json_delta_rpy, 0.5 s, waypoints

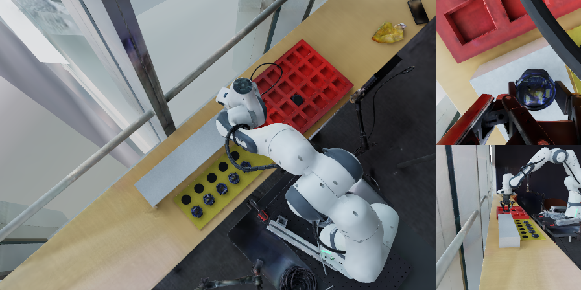R 663 -42 111, 2 0 -100, -91 41 -2, 49. Camera 341 362 1466, 20 -19 -96, -67 -74 1

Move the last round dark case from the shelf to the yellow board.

{"arm": {"position": {"x": -91.2, "y": 9.5, "z": 11.9}, "rotation": {"roll": 0.1, "pitch": 1.5, "yaw": -26.5}, "grip": 0.09}}
